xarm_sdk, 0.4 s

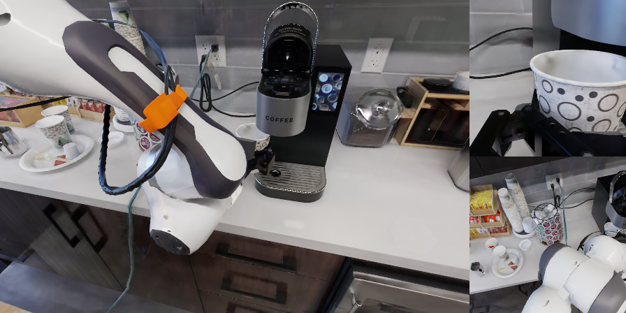R 554 -512 144, 98 -19 -7, -19 -98 0, 77. Camera 56 -606 483, 76 23 -60, 27 -96 -3
arm.set_servo_cartesian([554.4, -511.7, 143.9, 176.4, -86.2, -7.1])
arm.set_gripper_position(732)

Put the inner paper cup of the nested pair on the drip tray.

arm.set_servo_cartesian([574.2, -556.3, 127.3, 179.6, -86.6, -10.0])
